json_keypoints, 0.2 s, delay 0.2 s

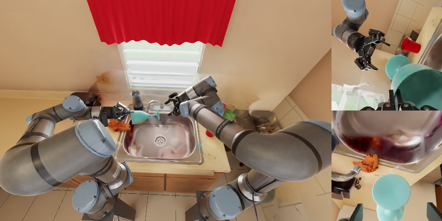R 468 -36 287, -11 77 -63, -95 -26 -14, 87. L 428 176 296, 24 -95 -18, -35 9 -93, 6. Camera -101 -46 911, 67 2 -74, 4 -100 1
{"right": {"points": [481.3, -127.7, 362.8, 519.0, -21.7, 294.9, 416.5, -49.5, 279.4]}, "left": {"points": [399.0, 290.7, 317.8, 423.6, 177.5, 283.9, 432.8, 175.2, 307.9]}}

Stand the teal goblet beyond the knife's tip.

{"right": {"points": [482.5, -129.4, 364.0, 520.6, -23.2, 296.5, 417.9, -51.0, 280.5]}, "left": {"points": [412.1, 319.5, 327.4, 432.9, 211.0, 279.6, 440.0, 206.2, 297.7]}}
